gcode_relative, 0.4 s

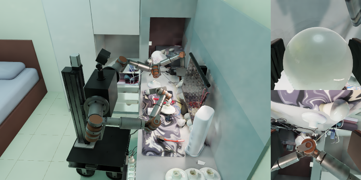R 500 230 143, -9 85 -52, -97 -19 -14, 72. L 766 526 65, 11 -33 -94, 67 -67 32, 61. Base. Camera 493 -1269 1157, -10 82 -56, 99 12 0

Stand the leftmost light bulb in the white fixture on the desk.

T2 G91 G1 X22.6 Y86.5 Z59.3 A5.9 B-16.8 C-7.5 S54.8
M100 (base) 0.0 0.0 0.3
